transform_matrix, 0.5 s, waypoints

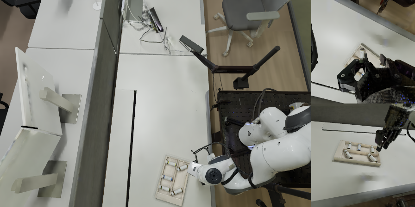R 392 227 157, -1 1 -100, -37 93 1, 45. Camera 649 151 1325, 0 -30 -95, -100 -1 0
matrix: -0.928 -0.373 -0.008 0.392 -0.373 0.928 0.012 0.227 0.002 0.014 -1.000 0.157; gripper: 0.045

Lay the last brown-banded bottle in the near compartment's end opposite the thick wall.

matrix: -0.933 -0.361 0.000 0.384 -0.361 0.933 -0.006 0.229 0.003 -0.006 -1.000 0.154
